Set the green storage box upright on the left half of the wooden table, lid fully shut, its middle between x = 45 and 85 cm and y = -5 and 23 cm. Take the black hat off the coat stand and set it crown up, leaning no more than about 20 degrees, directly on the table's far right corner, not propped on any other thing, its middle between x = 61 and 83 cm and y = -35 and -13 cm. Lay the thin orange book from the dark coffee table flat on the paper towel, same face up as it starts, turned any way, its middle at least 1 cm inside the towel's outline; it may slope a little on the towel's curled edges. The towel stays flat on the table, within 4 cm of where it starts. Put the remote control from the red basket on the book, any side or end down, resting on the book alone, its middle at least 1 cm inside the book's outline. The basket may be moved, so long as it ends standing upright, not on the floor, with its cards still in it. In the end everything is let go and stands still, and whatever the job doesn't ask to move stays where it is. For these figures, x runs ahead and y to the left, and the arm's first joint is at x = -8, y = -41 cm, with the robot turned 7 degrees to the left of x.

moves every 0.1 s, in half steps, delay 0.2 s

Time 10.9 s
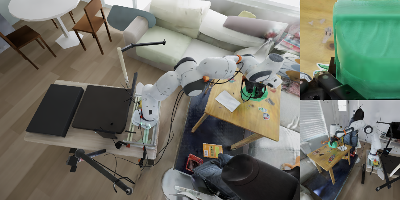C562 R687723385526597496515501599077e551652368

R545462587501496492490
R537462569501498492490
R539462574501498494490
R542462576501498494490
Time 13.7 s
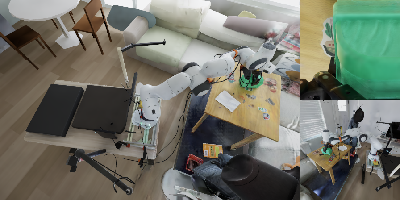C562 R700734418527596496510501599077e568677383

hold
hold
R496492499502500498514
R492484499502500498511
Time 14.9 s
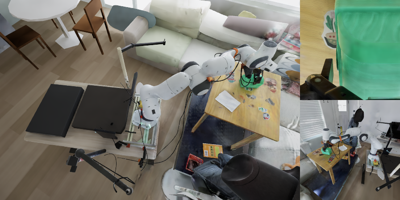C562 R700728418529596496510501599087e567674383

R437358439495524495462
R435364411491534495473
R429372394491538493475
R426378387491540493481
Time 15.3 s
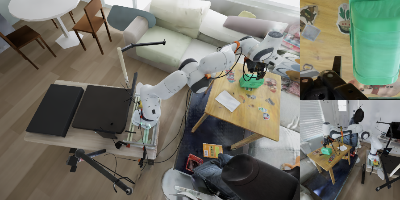C562 R695710414530595493518502598067e562666381

R420382387491540491491
R416384386491542489500
R410388387491540489500
R408390389492540487500
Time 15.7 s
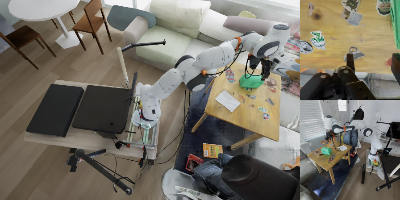C562 R689694397532593482538505592045e554656378

R403392392492538487500
R403396394492538485500
R401398394492538483500
R399402396492538483500
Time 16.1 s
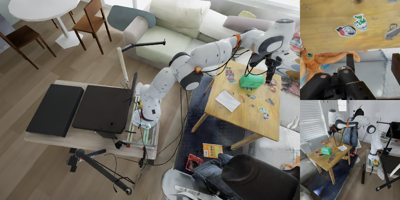C562 R680678379533590470558506582045e544647374

R397404397494536481500
R396406399494534481500
R394408399495534479500
R392412399493534479500
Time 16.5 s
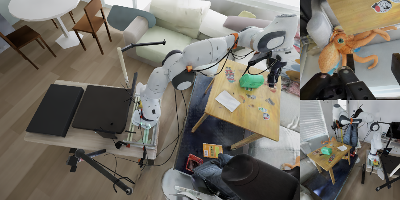C562 R669664362534585459574504568045e533640370

R392414399493534477500
R392416399493532477500
R401426412495528479500
R409436425494524481500
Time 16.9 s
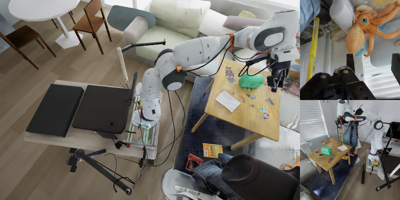C562 R657651346533579449585498552045e522636366

R418444435494522481500
R437460457496514485500
R437462457496514485500
R436458453496514485500
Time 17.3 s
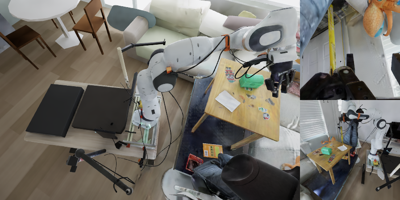C562 R646641333533574442591491540045e512633363

R431452444494516483500
R439458458496512487500
R435458457496514485500
R433456455494514485500
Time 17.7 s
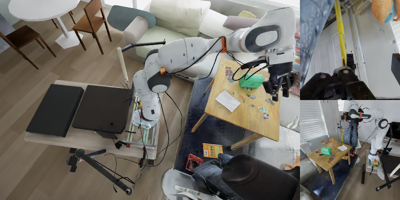C562 R639636325532571437594485532045e507633362

R428452448492516483500
R439460460494512487500
R435460459494512485500
R431458457494514485500
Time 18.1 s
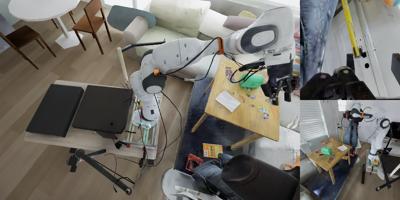C562 R632630316531567432595480524045e501632360

R426454448492516483500
R437462461494512485500
R435462461494512485500
R433460459494514483500
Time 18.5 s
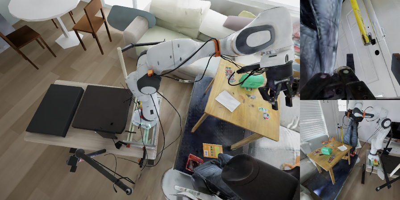C562 R625625308529563428595474516045e496632360

R426454452492516481500
R439462462492512485500
R437462461492512485500
R435460461492512483500
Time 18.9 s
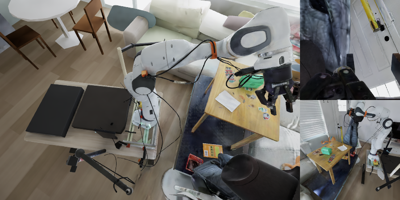C562 R617620301527559424594467508045e491632359

R428456452490514481500
R440462464492510483500
R438462464490510483500
R437460461488510480500
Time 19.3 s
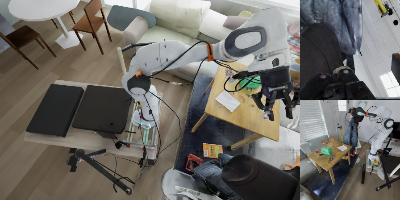C562 R608615293524555420592461501045e487633359

R429456454487512480500
R442462466490508483500
R444464468490508483500
R447466473490508485500
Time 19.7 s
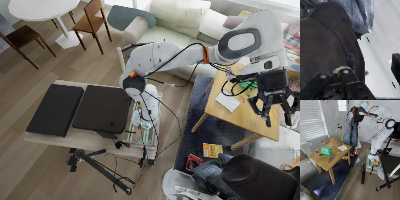C562 R600610286521550416589454495045e482634359

R449466473490508485500
R455470478490506487500
R462472483492504487500
R471478490491502491500
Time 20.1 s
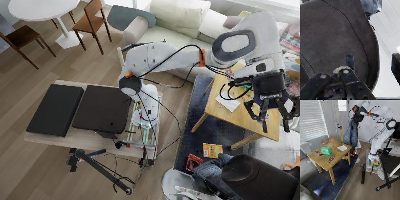C562 R592607280518546413585449490045e479634360

R475480493493500491500
R478480495493500493500
R478480495493500493500
R478478495493500493500
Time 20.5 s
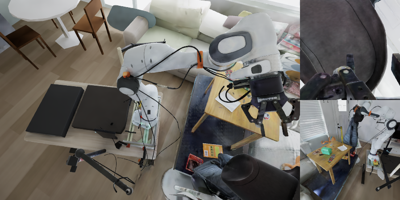C562 R589605277516544412583446488045e477635360

R478478495493498491500
R478480495493498491500
R480482499493498493500
R485484504495498495500
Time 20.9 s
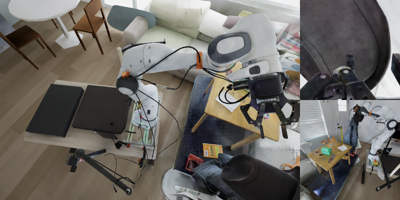C562 R587604275515543411582444487045e476635361

R489486507494496497500
R493486507494496497500
R493486507494496497500
R493486507494496497500
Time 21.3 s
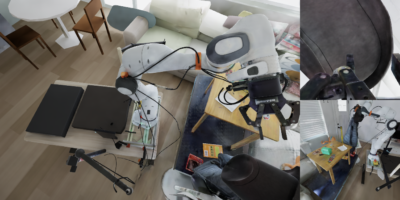C562 R586603274515542411581443487045e475635361

R491488507496496497500
R493492507
R495496505
R497500504
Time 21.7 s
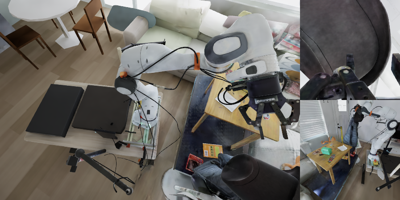C562 R585602275517541410580441489045e474636361

hold
hold
hold
hold
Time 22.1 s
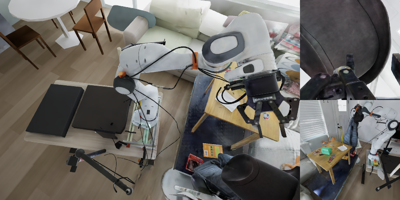C562 R584602276518540410580441490045e473636362

hold
R510494487504504503500
R519490476505510505500
R534480456513518510494
R549472438519524513494
R558472429522526515490
R562474428524526513500
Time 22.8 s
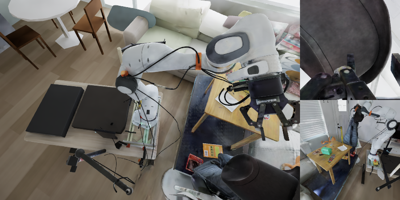C562 R585601272513541410581443486042e478635361

R551480448519520511500
R540490457515514508500
R529498465513508506500
R517502476512506502500
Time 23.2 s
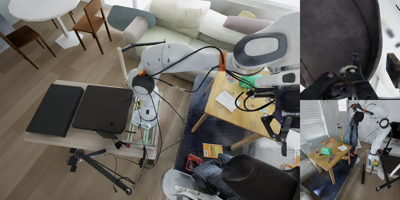C562 R591599262500547412582449473034e498632358

R509506481510502501500
R506508487510502501500
R506510489510500501500
R507508493508498499500
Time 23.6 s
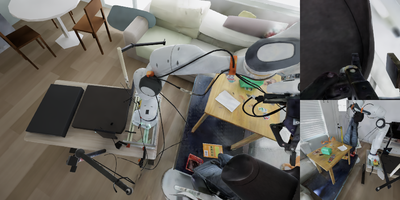C562 R593599256496549413581451469034e506633357

R509508493506498499494
R511508493506496499494
R513512490506496499500
R514514488506496499500
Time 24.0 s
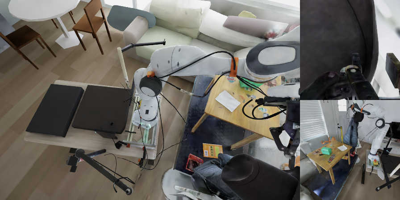C562 R593600254495550414581451467030e506633356

R513512492506496501500
R512510498506496501500
R512508504506496499473
R513506506506496499473
